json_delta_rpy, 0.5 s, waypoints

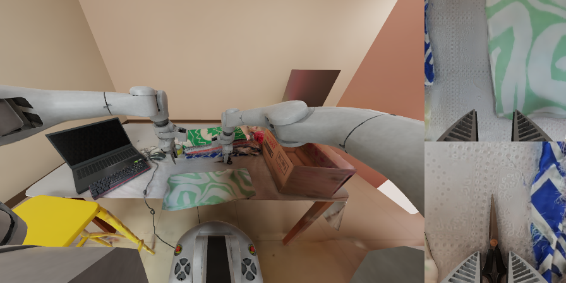R 520 -65 22, 14 -1 -99, 98 11 14, 31. L 377 230 150, 16 0 -99, -99 -2 -16, 43. Base. Camera -113 27 593, 83 0 -55, 0 -100 1

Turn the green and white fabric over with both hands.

{"right": {"position": {"x": -1.6, "y": -0.1, "z": -0.4}, "rotation": {"roll": -0.1, "pitch": 0.3, "yaw": 0.2}, "grip": 0.36}, "left": {"position": {"x": -0.3, "y": 0.0, "z": -0.2}, "rotation": {"roll": 0.1, "pitch": 0.8, "yaw": 0.5}}, "base": {"forward": -0.2, "left": -0.2, "turn_left": 0.0}}
